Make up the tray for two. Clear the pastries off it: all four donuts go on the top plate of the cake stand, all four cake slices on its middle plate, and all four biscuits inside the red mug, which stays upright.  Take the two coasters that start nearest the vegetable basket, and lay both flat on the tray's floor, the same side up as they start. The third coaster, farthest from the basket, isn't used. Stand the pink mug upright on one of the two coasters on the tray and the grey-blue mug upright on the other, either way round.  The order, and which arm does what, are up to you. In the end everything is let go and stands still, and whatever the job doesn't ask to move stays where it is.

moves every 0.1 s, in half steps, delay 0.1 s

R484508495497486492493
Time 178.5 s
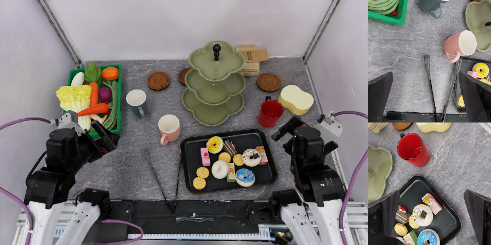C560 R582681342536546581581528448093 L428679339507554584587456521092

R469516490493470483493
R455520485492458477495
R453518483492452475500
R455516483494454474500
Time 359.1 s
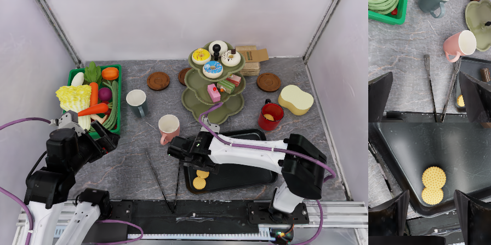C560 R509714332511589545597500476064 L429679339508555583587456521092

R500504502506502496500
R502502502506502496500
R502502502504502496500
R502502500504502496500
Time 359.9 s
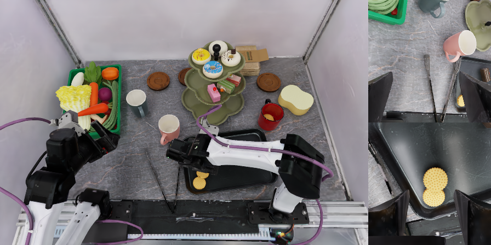C560 R508715333512587547597500475064 L429679339508555583587456521092

R504498500
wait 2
R498522500
R494546502502500502500
R498566500
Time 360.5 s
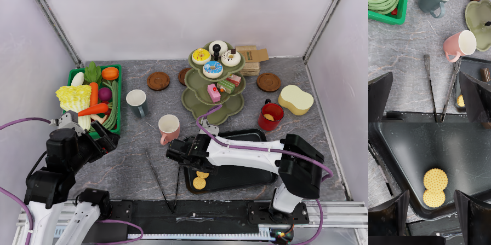C560 R509716333513587548597499475064 L429679339508555583587456521092

R498568500502500500500
R490554501
R484540505504498506500
R486534505503498508500
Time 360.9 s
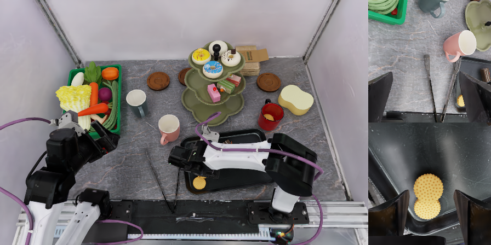C560 R511726332516587547597496475064 L429679339508555583587456521092

R488530503502500506500
R490526503
R490524503
R492522503
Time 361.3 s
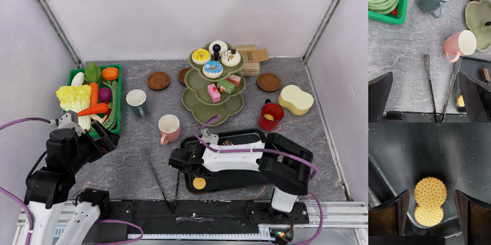C560 R510730332515587547597497475064 L429679339508555583587456521092

R494522502
R494520502
R494516502
R494510502
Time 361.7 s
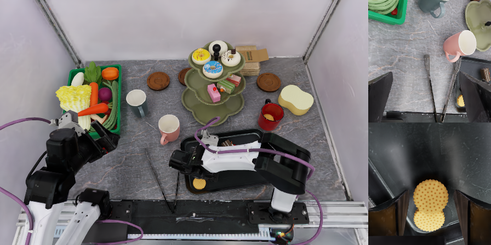C560 R510732332514587548597498475064 L429679339508555583587456521092

R496510502
R496510500
R498510500
R498510500
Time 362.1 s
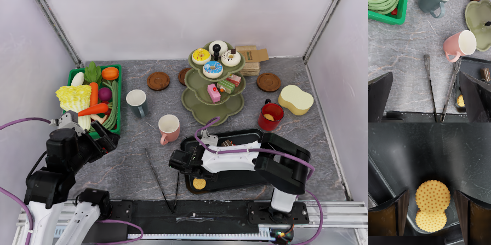C560 R509732332514587548597498475064 L429679339508555583587456521092

R498510500
R500508498
R502508496
R502508496
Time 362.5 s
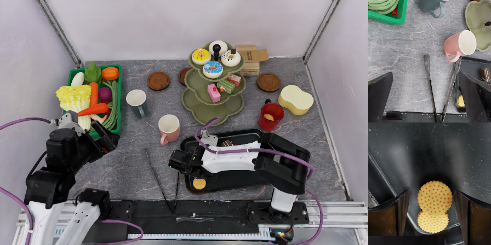C560 R509732333513586549597500475064 L429679339508555583587456521092

R502508496
R502508496
R502508496
R502508496498498500466
R504508496498498500466
R504508494496500498475
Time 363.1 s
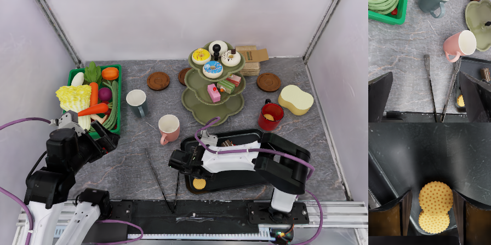C560 R509732333512586549597500475046 L429679339508555583587456521092

R504508494496500498485
R504508494496500498485
R504508494496500498485
R504492494498500502490
R504478494498500504490
R513458491496500500490
R521440487494500496490
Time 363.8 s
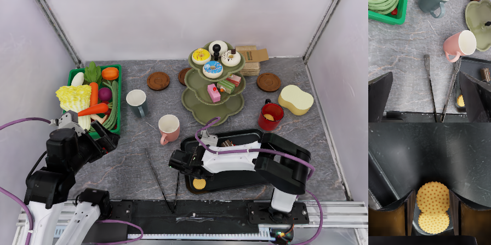C560 R509732333512586549597500475046 L429679339508555583587456521092

R505412492
R484388501498500504490
R472400506501500508490
R482428503501500508490
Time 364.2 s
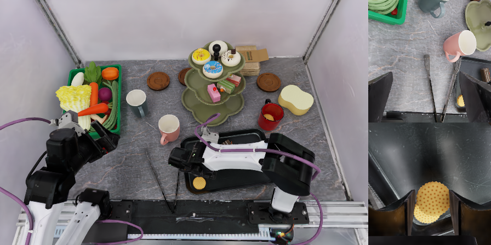C560 R508723333514586549597498475046 L429679339508555583587456521092

R500456496
R500464496
R494464498500500506490
R492464499499500508490
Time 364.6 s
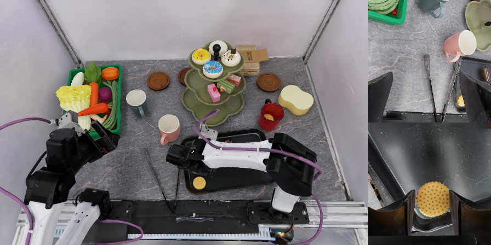C560 R510722333516586548597496475046 L429679339508555583587456521092

R488466501501500508490
R488474501501500508490
R492488499
hold
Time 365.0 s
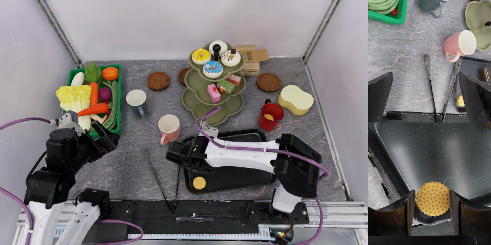C560 R508717333513586549597500475046 L429679339508555583587456521092

R500504498
hold
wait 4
R521498519496494500490
R546492537494488498490
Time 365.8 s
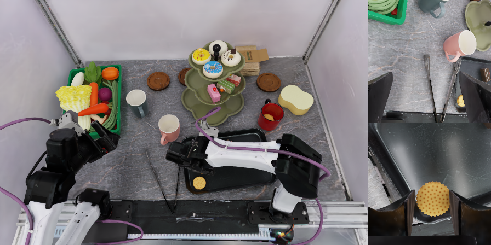C560 R508717333513587548597499476046 L429679339508555583587456521092

R565486552492482497490
R578484561494484498490
R576486557494484498490
R573490553494484498490
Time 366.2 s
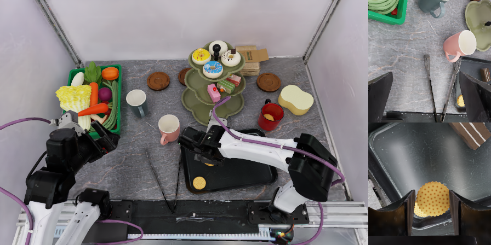C560 R518713341511588546597500478046 L429679339508555583587456521092

R554500538494484496490
R554498538494486498490
R555496542494486500490
R569494551494488500490
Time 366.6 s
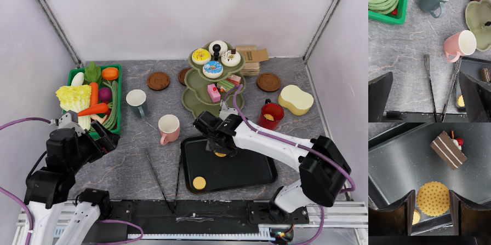C560 R527712348510590543598498481046 L429679339508555583587456521092

R557496542498490500490
R553496540498490500490
R553496542498488502490
R565492552496490502490
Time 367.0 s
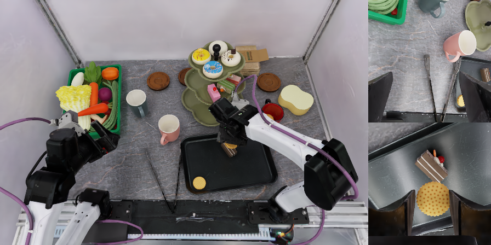C560 R536710354510591541598498481046 L429679339508555583587456521092

R553492546498492502490
R547486549500490504490
R544480555502490504490
R556474568504492506490
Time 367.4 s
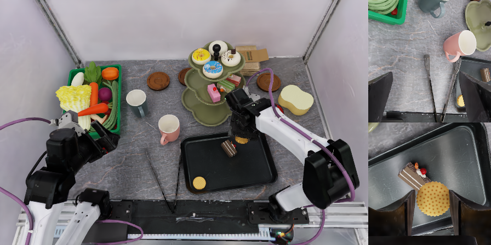C560 R546709359510592537598498480046 L429679339508555583587456521092

R546482557502494504490
R546486555500492502490
R548488555500490502490
R560484564498494502490
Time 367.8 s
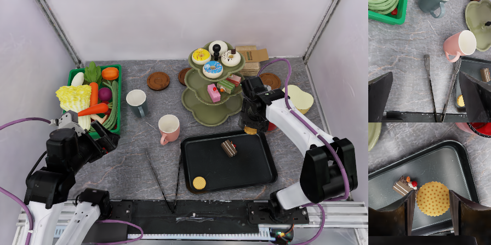C560 R554706367509593537598499479046 L429679339508555583587456521092

R555488550
R553488550498496502490
R553488548498496502490
R560484558
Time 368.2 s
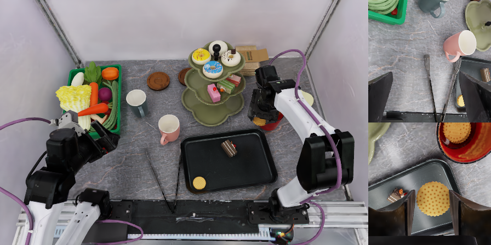C560 R563704374509593536597499476046 L429679339508555583587456521092

R557488552500500500490
R549490543
R540494535
R538492535500494502490
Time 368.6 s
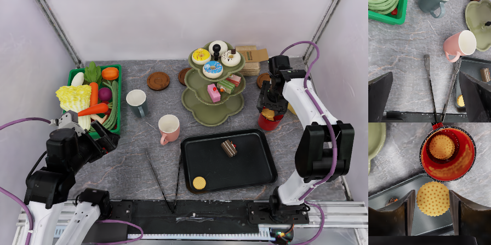C560 R571702381510593535597499474046 L429679339508555583587456521092

R534494534
R532496528
R524496524500496502490
R521498521
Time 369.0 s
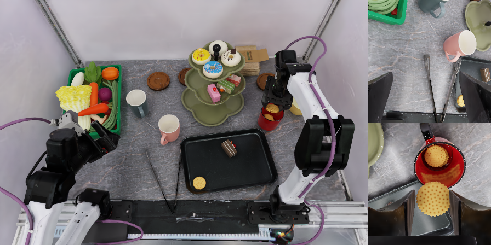C560 R576701385510593535597500474046 L429679339508555583587456521092

R521498521
R521498521
R521498521
R517498519
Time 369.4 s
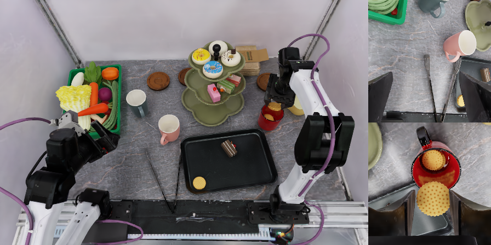C560 R578701387510594534596500474046 L429679339508555583587456521092

R515500515
R511500511
R509502511
R507502511
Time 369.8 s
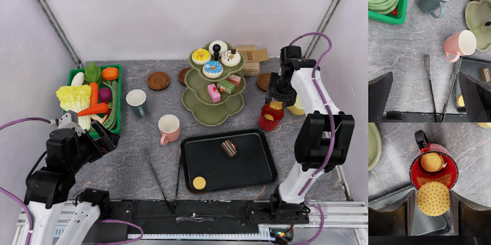C560 R579700387509594534597500474046 L429679339508555583587456521092

R507500511
R507500511
R505500510
R501498508
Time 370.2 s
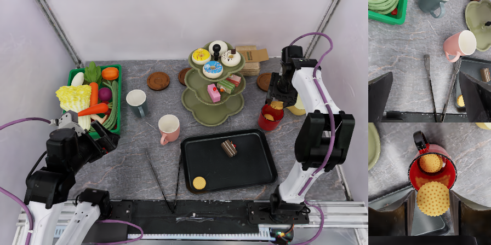C560 R580701388509594534597500475046 L429679339508555583587456521092

R500498506
R500498506
R500498506
R500498506
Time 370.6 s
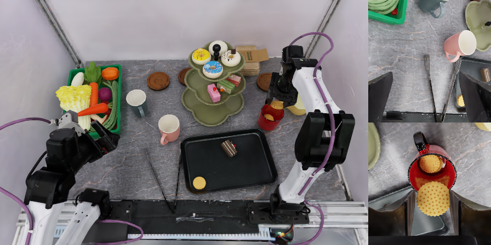C560 R580701388508594534597500476046 L429679339508555583587456521092

hold
hold
hold
hold
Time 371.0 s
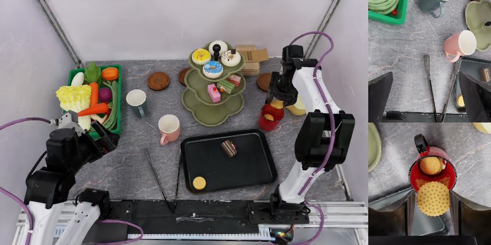C560 R580701389508593535597501476046 L429679339508555583587456521092

hold
R498528502502502500490
R498550506
R498554504
R498564494
R499560492
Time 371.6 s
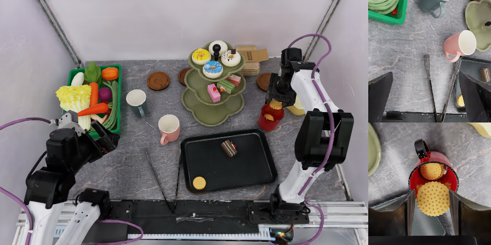C560 R580705391508593537597501476046 L429679339508555583587456521092

R499560488496502500490
R499548486494502500490
R501542488
R501540488
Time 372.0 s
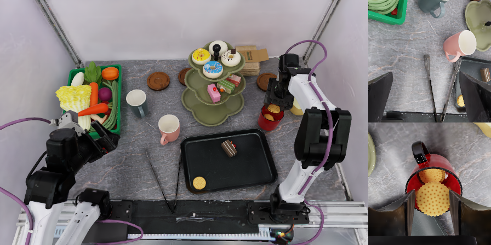C560 R580710391508593537597501476046 L429679339508555583587456521092

R499540484494502500490
R499540484494502500490
R499540484494502500490
R499540484494502500490
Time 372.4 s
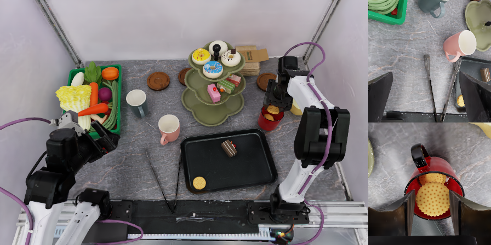C560 R580713391508592537597501476046 L429679339508555583587456521092

R499536484494502500490
R499532482494502500490
R501528482494502500490
R501526482494502500490
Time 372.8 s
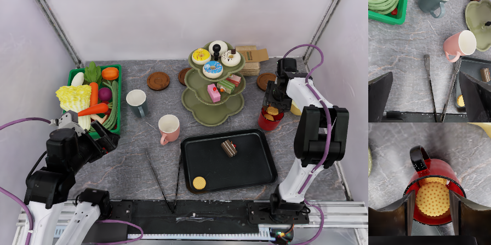C560 R580715391508592538597501475046 L429679339508555583587456521092

R501524480492502499490
R499524480492502501490
R499524478492502501490
R499522480492502499490
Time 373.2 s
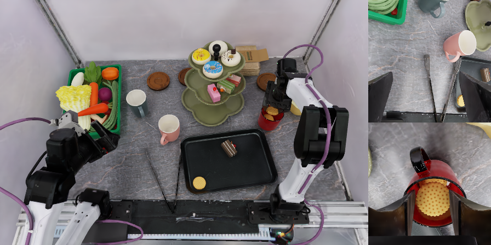C560 R580716391508592537597501475046 L429679339508555583587456521092

R497518482494502500490
R499510490
R502504494
R502500498500502500514
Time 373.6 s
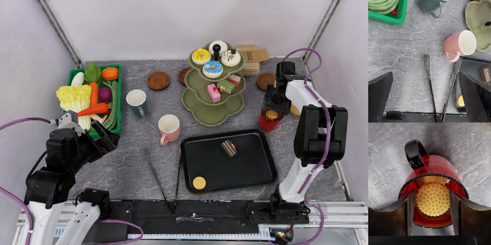C560 R580719389508593535597501475046 L429679339508555583587456521092

R502498500500502500507
R500498500500500500505
hold
hold
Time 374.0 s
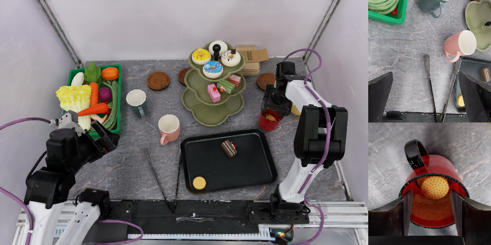C560 R580719389508593535597501475053 L429679339508555583587456521092

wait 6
R500486502504500498500
R502472504508500499500
R501464490506500498500
R501456478502502498500
R494422472494500500500
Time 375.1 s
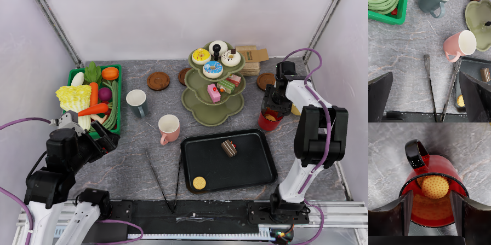C560 R580717388508593536597501475053 L429679339508555583587456521092

R488398467486500501500
R462408465494490502500
R437430460504480500500
R427468447504478500500
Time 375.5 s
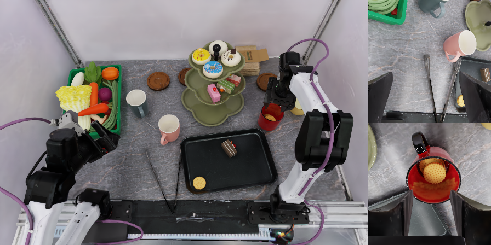C560 R578706387508593535597501476053 L429679339508555583587456521092

R426486437504478500500
R434496437502480500500
R432502433502480500500
R449496458504486500500
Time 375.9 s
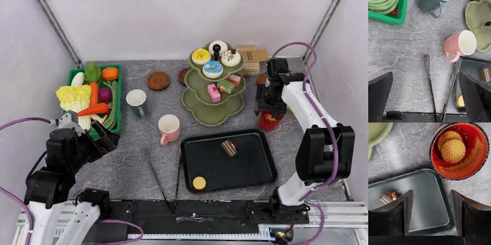C560 R565704376503594535600501490053 L429679339508555583587456521092

R449494460506488500500
R447496458506488500500
R436502442506484500500
R449498456506488502500
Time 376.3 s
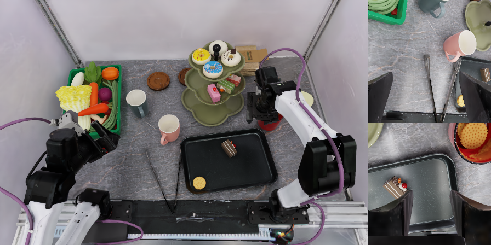C560 R556705368500593536600500499053 L429679339508555583587456521092

R451496461506490502506
R449498460506490500506
R436504446506484500505
R449502456506488500500
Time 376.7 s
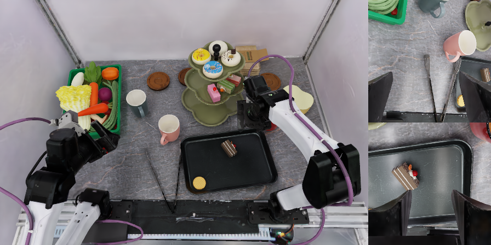C560 R548705361497593536600501508057 L429679339508555583587456521092

R453498461506490502500
R450498463506492502500
R437504448506486500500
R449502458506488500500
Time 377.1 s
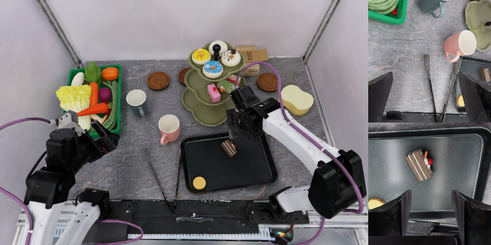C560 R539705353493593537599501517057 L429679339508555583587456521092

R453500459506490502500
R453500461506492502500
R439504450506486500500
R451502459506488502500
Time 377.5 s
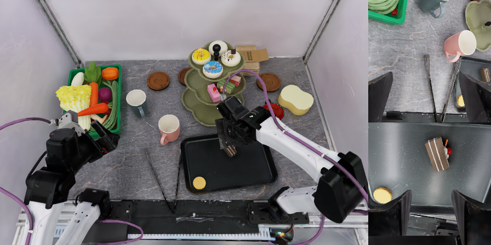C560 R532705347490592537597501524057 L429679339508555583587456521092

R453502461506490502500
R453504461506490502500
R437502452506484502500
R447502460506486502500
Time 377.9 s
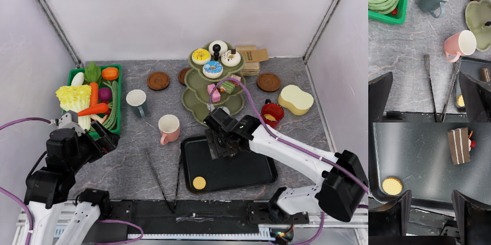C560 R522706338485592537593501535057 L429679339508555583587456521092

R448506462504488502500
R446508462504486500500
R435508452504480500500
R443504460504482502500
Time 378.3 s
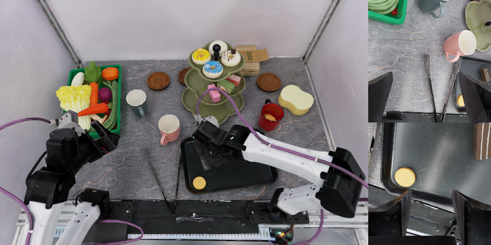C560 R515708330482592535589500545057 L429679339508555583587456521092

R448502470506488504500
R451500481508492507500
R449502481508492505500
R451502481506492504500
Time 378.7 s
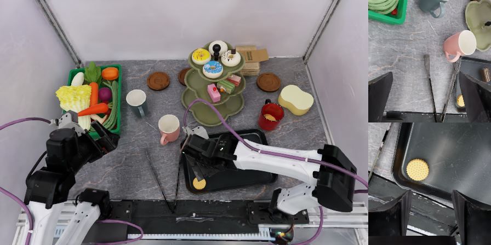C560 R509710324480592534585499553057 L429679339508555583587456521092

R462504491506496506500
R472504502505500508500
R478504507505502508500
R484510505506502504500
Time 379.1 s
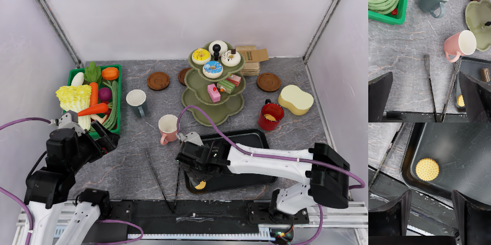C560 R505712323478592534584500555057 L429679339508555583587456521092

R490518501
R494524500
R496526498
R496518500
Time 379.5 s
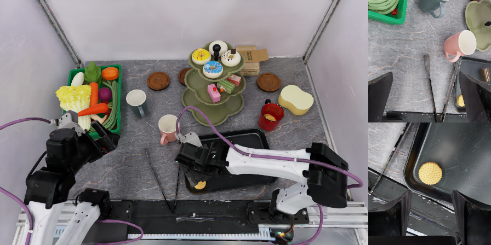C560 R505714323478591534584500554057 L429679339508555583587456521092

R496512500
R496506502
R498506500
R498506500
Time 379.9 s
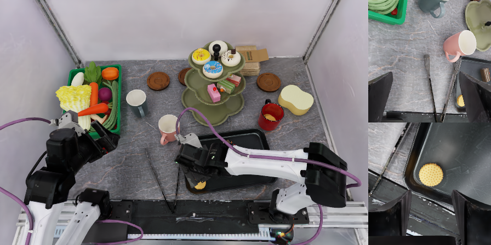C560 R504714323477591534584501554057 L429679339508555583587456521092

R500506500
R500506500
R500504500
hold
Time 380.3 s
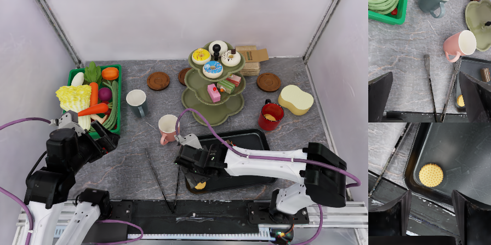C560 R504715323478591535584500554057 L429679339508555583587456521092

hold
hold
hold
R494520500500500502500
R490542501500500504500
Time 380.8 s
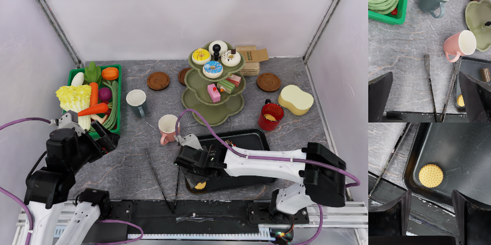C560 R504715323478591536584500554057 L429679339508555583587456521092

R492560499
R492560497
R488544499500498504500
R486532501502498506500
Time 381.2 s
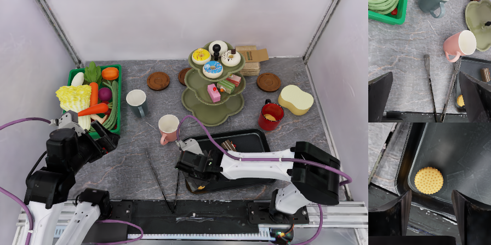C560 R505725322480591535584498554057 L429679339508555583587456521092

R486526503502498506500
R490524501
R492520501
R494516502
